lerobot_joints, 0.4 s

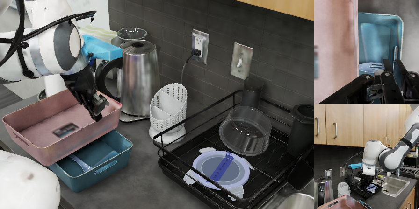R joints 20 -22 11 -160 -13 151 -136, 376 189 190, 28 -4 -96, -6 -100 2, 11. Camera -141 -479 755, 63 56 -54, 66 -75 0
{"j1.pos": 19.7, "j2.pos": -21.9, "j3.pos": 10.7, "j4.pos": -160.2, "j5.pos": -13.1, "j6.pos": 150.8, "j7.pos": -136.1, "grip.pos": 13}

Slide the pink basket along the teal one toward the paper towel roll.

{"j1.pos": 24.1, "j2.pos": -33.3, "j3.pos": 6.6, "j4.pos": -158.5, "j5.pos": -8.0, "j6.pos": 138.7, "j7.pos": -142.8, "grip.pos": 79}
